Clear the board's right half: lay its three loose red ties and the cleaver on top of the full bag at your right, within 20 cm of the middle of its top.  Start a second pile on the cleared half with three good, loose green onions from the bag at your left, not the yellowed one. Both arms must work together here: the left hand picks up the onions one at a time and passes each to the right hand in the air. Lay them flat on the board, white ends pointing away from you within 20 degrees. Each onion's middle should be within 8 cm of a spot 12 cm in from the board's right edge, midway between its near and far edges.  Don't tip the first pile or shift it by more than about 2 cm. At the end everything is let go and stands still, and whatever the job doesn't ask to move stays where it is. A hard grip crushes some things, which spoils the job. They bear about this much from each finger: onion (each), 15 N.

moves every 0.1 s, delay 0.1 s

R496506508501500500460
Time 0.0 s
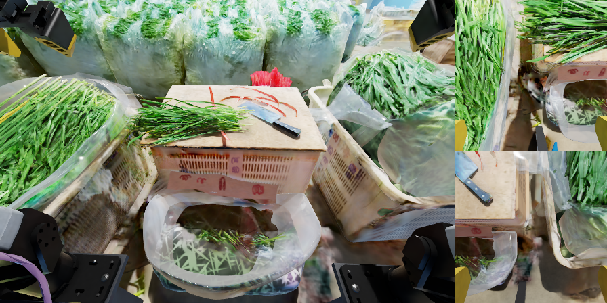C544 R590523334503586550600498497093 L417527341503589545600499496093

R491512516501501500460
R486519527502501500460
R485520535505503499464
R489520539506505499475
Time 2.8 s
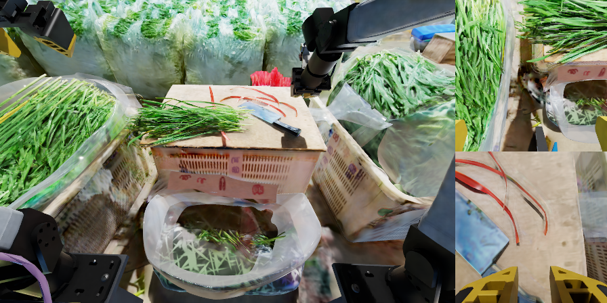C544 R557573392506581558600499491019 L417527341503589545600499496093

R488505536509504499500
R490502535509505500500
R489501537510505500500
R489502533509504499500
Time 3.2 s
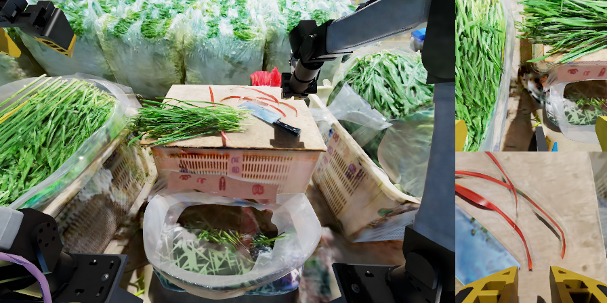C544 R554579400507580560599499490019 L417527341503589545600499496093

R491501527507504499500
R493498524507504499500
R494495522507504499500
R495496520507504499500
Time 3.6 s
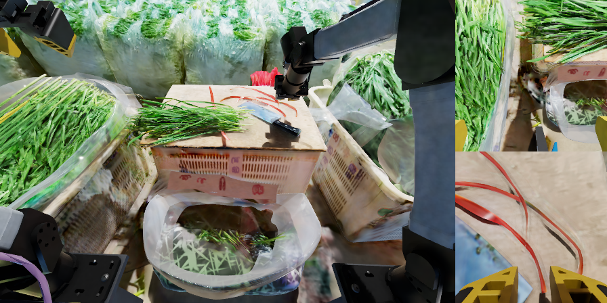C544 R551582404507579561599500489019 L417527341503589545600499496093

R495497519507503499500
R495498519506503499500
R496497519506503499500
R496496518506503499500
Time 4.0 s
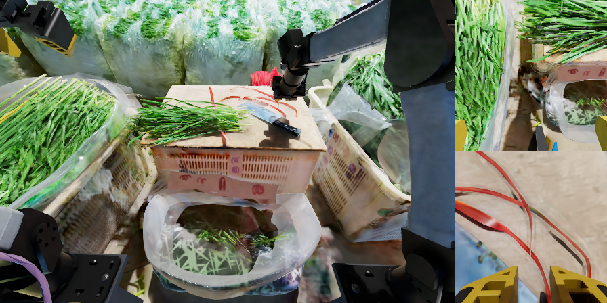C544 R550584407507579561599500488019 L417527341503589545600499496093

R497495515506503499500
R497494513506503499500
R498493512506503499500
R498493512506503499500
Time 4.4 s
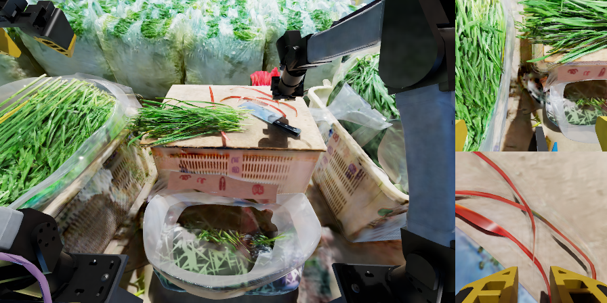C544 R550584408508578562599500488019 L417527341503589545600499496093

R498493512505503499500
R498493512505503499500
R499494509504502499500
R500497505503501499500
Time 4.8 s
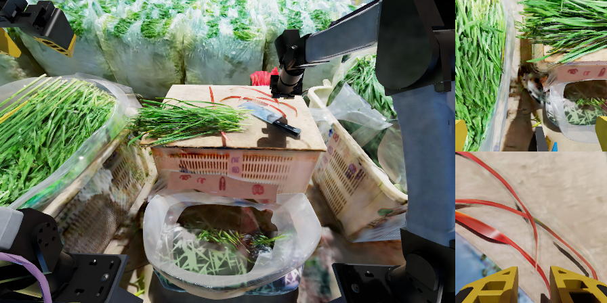C544 R549583410509576564599500487019 L417527341503589545600499496093

R501498503
hold
hold
hold
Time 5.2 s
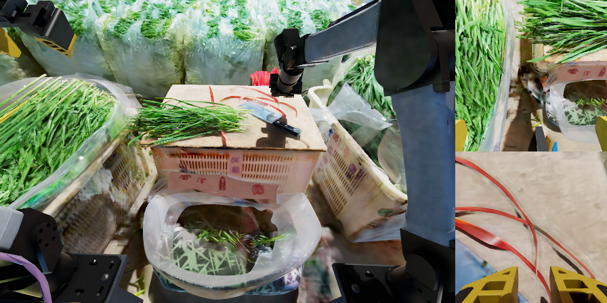C544 R550582411510575565599499486019 L417527341503589545600499496093

hold
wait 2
R501508507
R503516514500498500500
R505524519
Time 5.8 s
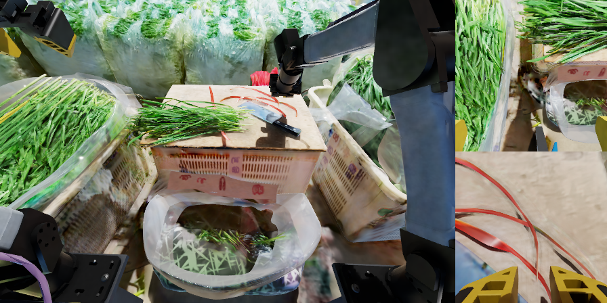C544 R549584413510575566599499486019 L417527341503589545600499496093

R507528519499496500500
R507524515499496501500
R508518512500497501500
R506514508
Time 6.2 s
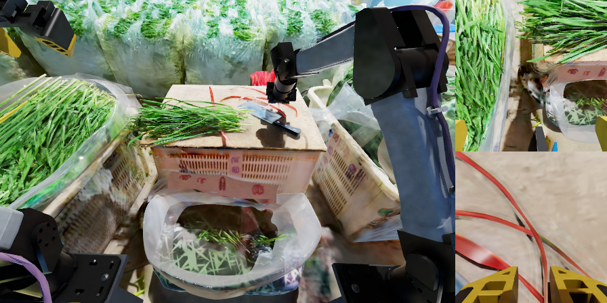C544 R550593417510576564599498487019 L417527341503589545600499496093

R504514506501497502500
R503510504500497502500
R503507502
R504506500
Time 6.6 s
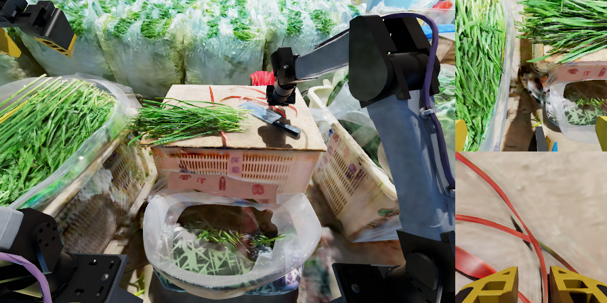C544 R549595418509575566599498488019 L417527341503589545600499496093

R505505500
R505505500
R505505500
R504505499499499501495
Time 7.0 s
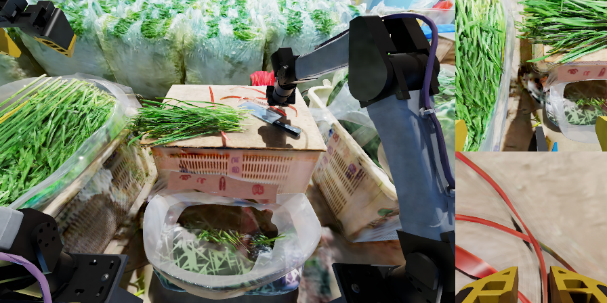C544 R550596419508575566599499488019 L417527341503589545600499496093

R503504499499499500495
R500504498499499500493
R499504497499499500494
R500504497499500500495
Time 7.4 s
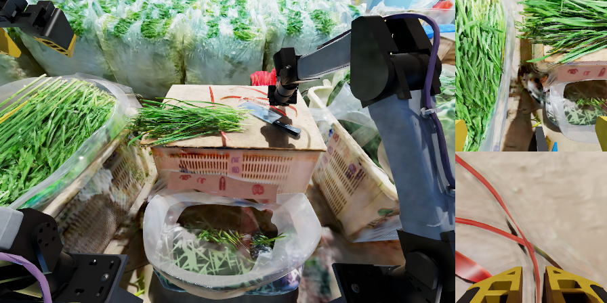C544 R550596419507575566599500489010 L417527341503589545600499496093

R500504497499500500495
R501504497499500500495
R501504497499501499495
R503504496
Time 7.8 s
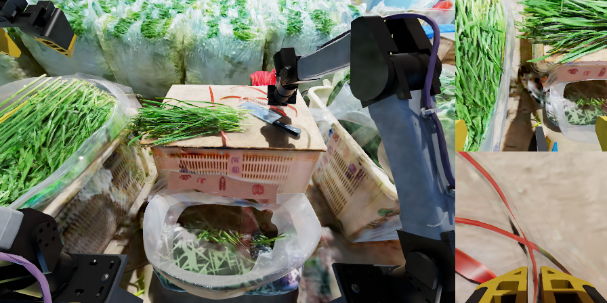C544 R550596419505574567600501490005 L417527341503589545600499496093

R503503496
R503503496
R503495496498501498506
R503487496
R503476496
R503464496
R503456497
R503451497
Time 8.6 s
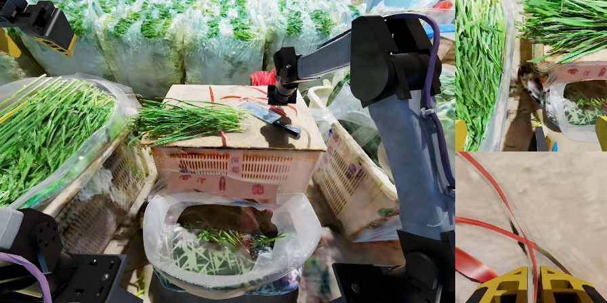C544 R550594419506576565600500490005 L417527341503589545600499496093

R502455498
R502458499
R501460500503501500500
R501461501504501500500
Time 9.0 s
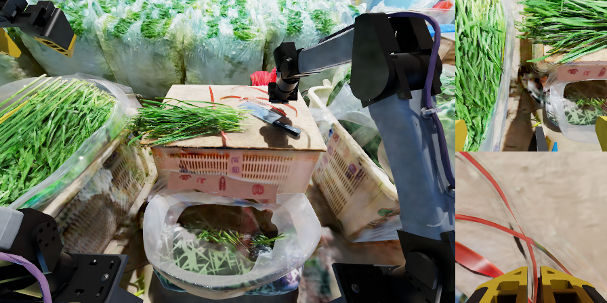C544 R550593418507578562599499490005 L417527341503589545600499496093

R501461502504501500500
R501461502504501500500
R500463503505500500500
R498470505506500501500
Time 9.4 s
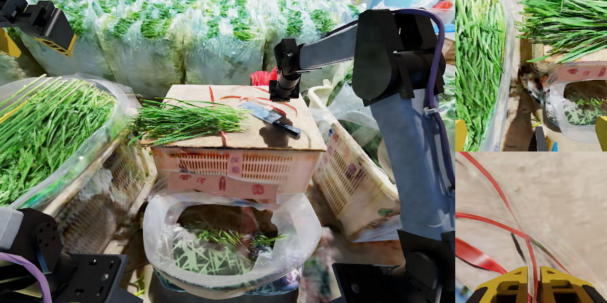C544 R551588417508578562599498489005 L417527341503589545600499496093

R498481506505500501500
R498494505
R498503503
R498506501
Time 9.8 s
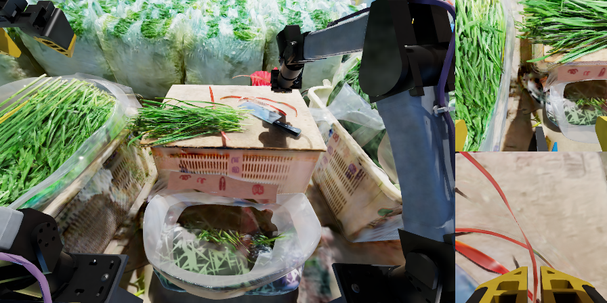C544 R551582418508575565599499489005 L417527341503589545600499496093

R498506501
R498505501
R499505501
R499505501
R499505501
R499505501
R499505501
R499505501
R500505501
R500505500
R500506500
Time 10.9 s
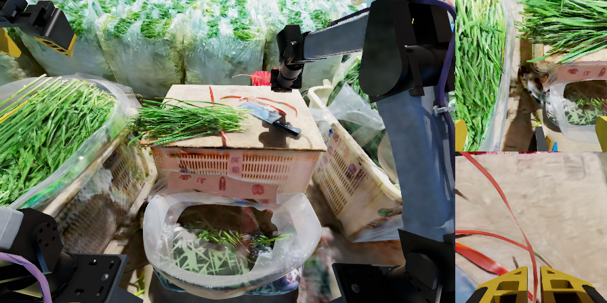C544 R551581419508575566599499489005 L417527341503589545600499496093

R500506499
R500506499
R500506499
R510502494499501499500
R520497490499503499500
R532490484498505498500
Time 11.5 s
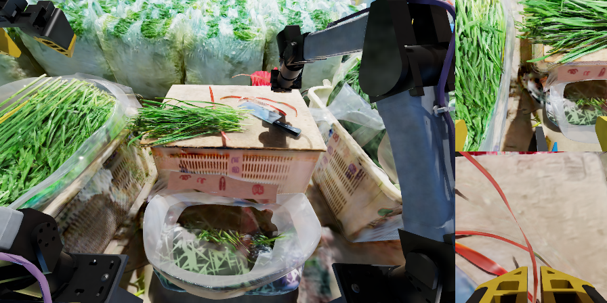C544 R551585417508576564599499489005 L417527341503589545600499496093

R542472484501507498500
R546454486505508498500
R546444486507509497500
R544444486507508496500
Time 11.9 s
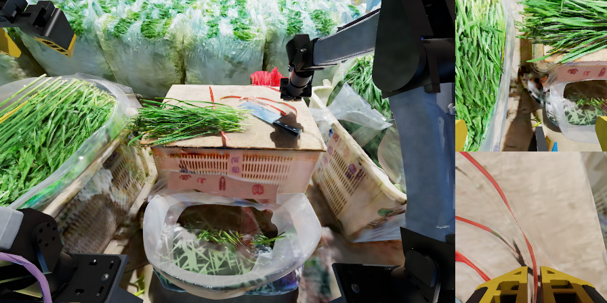C544 R564584412514578561598496481005 L417527341503589545600499496093

R543452483505508496500
R533464486503506497500
R535466484503506496500
R537466481502507496500
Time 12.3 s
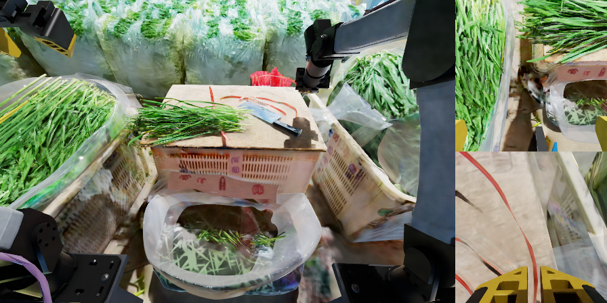C544 R574577409520576562597495475005 L417527341503589545600499496093

R543462477502508496500
R536462482503506496500
R536462480502506496500
R536465477500506496500
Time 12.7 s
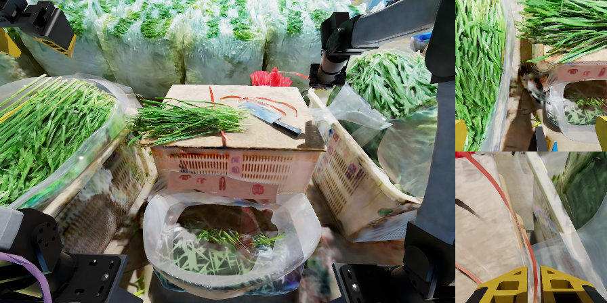C544 R584571406526574562595493468005 L417527341503589545600499496093

R541467474499507496500
R534471475499506496500
R535470474499506496500
R535470472499506496500
